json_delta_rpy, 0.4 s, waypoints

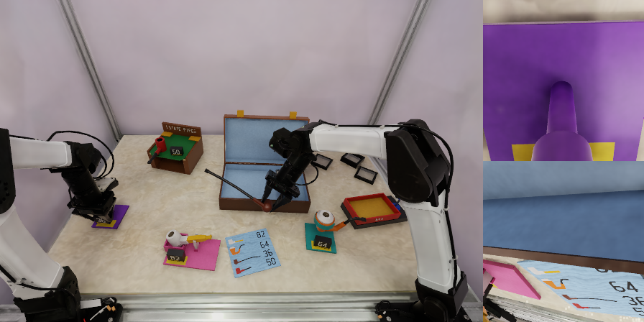R 274 -57 88, -33 50 -80, -37 -85 -38, 29. L 267 440 37, -1 0 -100, -9 -100 0, 43. Camera -172 28 638, 76 -1 -65, -1 -100 1

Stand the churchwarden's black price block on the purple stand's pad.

{"right": {"position": {"x": 0.4, "y": -0.6, "z": -2.0}, "rotation": {"roll": -0.4, "pitch": 0.2, "yaw": 0.0}, "grip": 0.00}, "left": {"position": {"x": 2.1, "y": -0.3, "z": -5.4}, "rotation": {"roll": 0.0, "pitch": -0.3, "yaw": 0.0}, "grip": 0.00}}
